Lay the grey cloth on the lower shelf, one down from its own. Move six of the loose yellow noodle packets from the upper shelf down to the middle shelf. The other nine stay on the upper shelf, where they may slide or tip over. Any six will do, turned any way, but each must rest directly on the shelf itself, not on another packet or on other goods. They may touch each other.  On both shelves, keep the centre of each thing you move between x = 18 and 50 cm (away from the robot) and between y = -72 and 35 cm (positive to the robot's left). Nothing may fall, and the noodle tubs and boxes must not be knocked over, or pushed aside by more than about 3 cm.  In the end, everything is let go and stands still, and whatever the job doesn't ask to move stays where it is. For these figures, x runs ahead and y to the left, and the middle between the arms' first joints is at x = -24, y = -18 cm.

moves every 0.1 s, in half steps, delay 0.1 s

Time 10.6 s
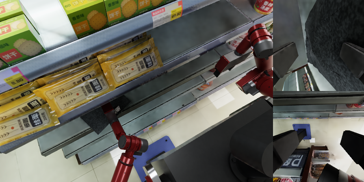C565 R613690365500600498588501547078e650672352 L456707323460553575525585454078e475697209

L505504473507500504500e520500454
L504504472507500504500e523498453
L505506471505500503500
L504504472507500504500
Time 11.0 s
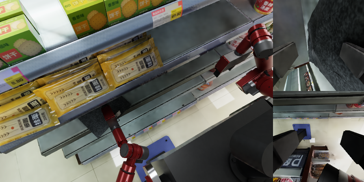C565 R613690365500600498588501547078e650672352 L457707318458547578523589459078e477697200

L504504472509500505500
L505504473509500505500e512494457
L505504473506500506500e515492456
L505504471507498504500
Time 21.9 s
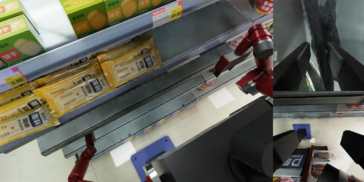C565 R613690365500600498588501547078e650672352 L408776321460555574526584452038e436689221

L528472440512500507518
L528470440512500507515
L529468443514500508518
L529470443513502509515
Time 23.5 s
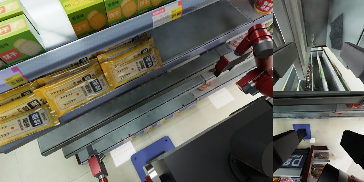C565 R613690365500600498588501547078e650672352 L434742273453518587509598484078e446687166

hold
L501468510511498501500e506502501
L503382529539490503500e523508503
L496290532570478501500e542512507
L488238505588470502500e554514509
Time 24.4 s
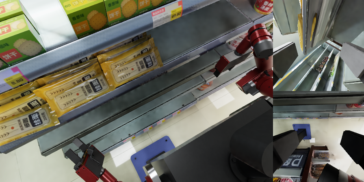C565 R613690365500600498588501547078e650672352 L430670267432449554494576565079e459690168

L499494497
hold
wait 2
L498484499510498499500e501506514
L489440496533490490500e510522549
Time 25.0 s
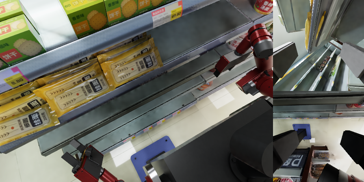C565 R613690365500600498588501547078e650672352 L429666266430447547494571570079e461692175

L479396489560480478500e518536596
L476374473583474468500e526540641
L476378460594474460500e528530670
L481402455596480452500e528508684
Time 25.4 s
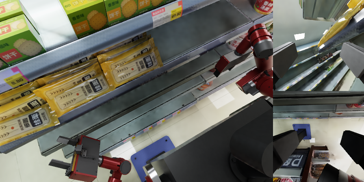C565 R613690365500600498588501547078e650672352 L424643258411454499489519598079e465696200

L491434463593490450500e524486682
L501460478582498454500e522468660
L507476492561504463500e519464624
L506486501537504479500e513472573
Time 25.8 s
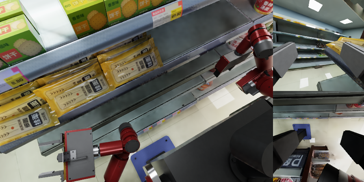C565 R613690365500600498588501547078e650672352 L424635253402488482486472595079e469694226

L504494502515502492500e505488528
hold
hold
hold
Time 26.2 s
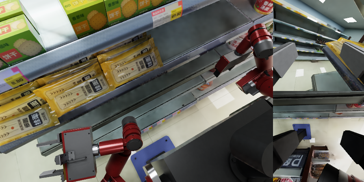C565 R613690365500600498588501547078e650672352 L424635253402493482485467593079e470690235

hold
L495498504e496498507
L480494516505496496500e491486529
L463486530510492490500e485472558
L451478540518492484500e481454581
L443474546523492478500e480438591
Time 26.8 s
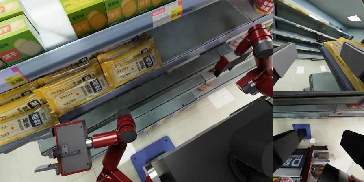C565 R613690365500600498588501547078e650672352 L417633260403502478479462590079e467684244

L439470549526492473500e481424597
L442468548529494468500e486412593
L451470548530498466500e489408583
L464472546528504470500e495410568
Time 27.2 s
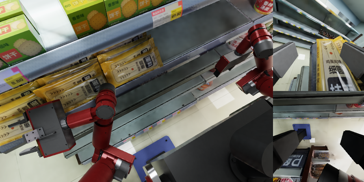C565 R613690365500600498588501547078e650672352 L404627272408533479464451579079e464666263

L474476540526506473500e500422550
L485482533519504478500e503436536
L494488519511504488500e503462520
L499494506505502496500e501486507
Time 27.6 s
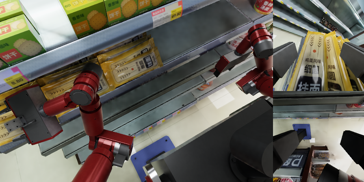C565 R613690365500600498588501547078e650672352 L401624278413547486460447575079e464656270

hold
hold
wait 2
L499502497493504496500
L498502495486508492500
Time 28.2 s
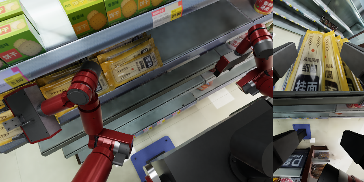C565 R613690365500600498588501547078e650672352 L400624277414548486460451578079e462654271

L498502492486510492500e460494503
L498502492486510492500e452494501
L492506493492504498500
L495520497
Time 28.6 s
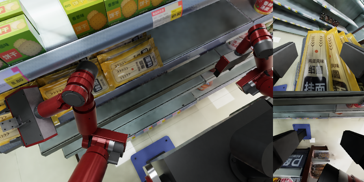C565 R613690365500600498588501547078e650672352 L400626276415551487463459583079e458655271

L496526500
L496526500e484522487
L495524504e482520488
L494520506
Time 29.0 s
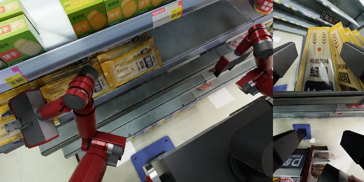C565 R613690365500600498588501547078e650672352 L399631277415551487463459583079e457658269

L496522507
L495522509
L497516505
L499510502
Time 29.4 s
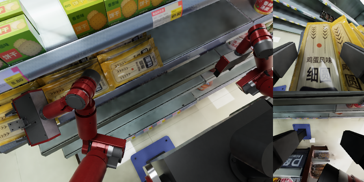C565 R613690365500600498588501547078e650672352 L398635278415551487463459583079e457661267

L499506502500500500492
L499504502500500500492
L500502500500500500472e488502498
L498500499500500500473e488502498
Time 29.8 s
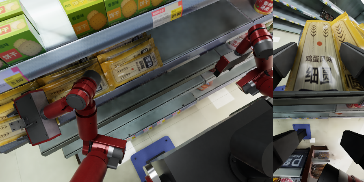C565 R613690365500600498588501547078e650672352 L398636279415551487463459583064e457662267

L498498499499500502483
L500500500500500500483
L500500500500500500483
L502492496
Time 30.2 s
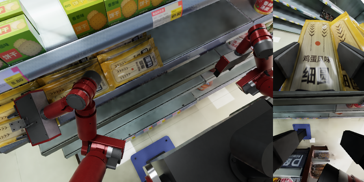C565 R613690365500600498588501547078e650672352 L398636278415551487463459583064e456661267

L502484492
L504468489
L507456483
L520454468498498508490
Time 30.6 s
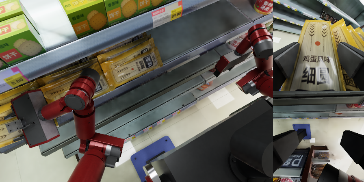C565 R613690365500600498588501547078e650672352 L400629274415550486463459583064e454658269

L533458456495494513490
L534460455494492515490
L535460453494492515490e515494506
L535460453494494515490e523494508
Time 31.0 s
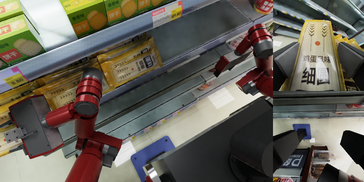C565 R613690365500600498588501547078e650672352 L407620265411540479462459583064e453655271

L538464455492494514490
L520478477497496510490
L502496496
hold
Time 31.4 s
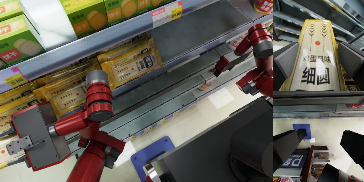C565 R613690365500600498588501547078e650672352 L411616259409534476463459583064e455654272

hold
hold
L502508501498500499490e502506496
L503530504495500497490e505528487
L506560506490500497490e507556470
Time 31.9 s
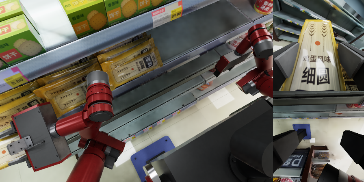C565 R613690365500600498588501547078e650672352 L411618260409534475462460584064e456658269

L512586502486500497490e512578452
L518606496481498497490e517592434
L526622487480500496490e524598418
L531628476479502493490e534596404
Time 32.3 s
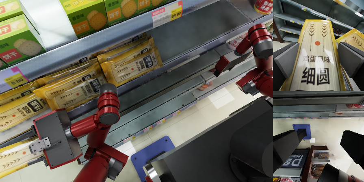C565 R613690365500600498588501547078e650672352 L416643258410534471461473588064e461676254

L538626464477502492490e538586396
L543618455478502490490e540572392
L543602450480504491490e540556397
L540582451483504493490e534542407
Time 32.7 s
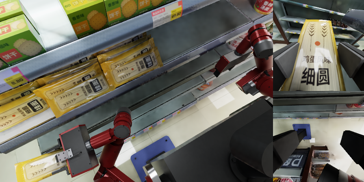C565 R613690365500600498588501547078e650672352 L424665250412534468462486591064e467689237

L531562460488502493490e527526428
L519536474493502496490e516514458
L508512489e505506482
hold
